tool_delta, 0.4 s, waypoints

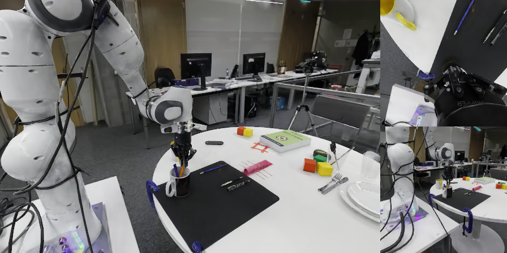R -43 463 728, 0 100 0, 81 0 -58, 12. Camera 578, -1 36 93, 100 3 0

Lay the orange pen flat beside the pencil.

R547499374500500500488
